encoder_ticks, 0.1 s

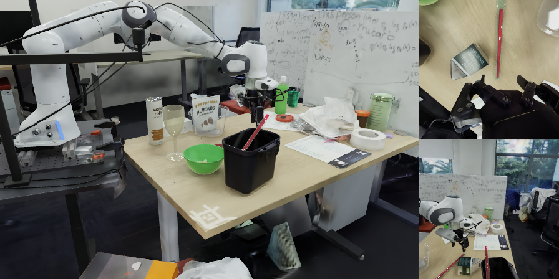R joints 16 69 -39 -63 44 123 -14, 771 -98 88, 5 -1 -100, 22 98 1, 89. Camera 189 -1250 561, 29 88 -39, 95 -31 0
2230,2839,1609,1326,2547,3449,1889,89

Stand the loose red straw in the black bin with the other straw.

2220,2853,1607,1360,2545,3442,1888,89
